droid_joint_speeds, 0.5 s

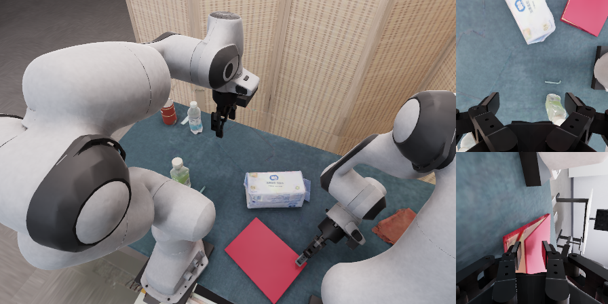R joints 4 22 6 -154 34 117 47, 141 -109 40, -78 38 -49, -46 17 87, 28. L joints 0 -41 0 -154 -1 111 44, 321 248 316, -4 -2 -100, -100 -2 4, 85. Camera -196 -14 892, 57 28 -77, 44 -90 0

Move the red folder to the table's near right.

[0.00, 0.04, -0.01, 0.03, -0.01, 0.00, -0.01, 0.99, 0.00, 0.00, 0.00, 0.00, 0.00, 0.00, 0.00, 0.00]
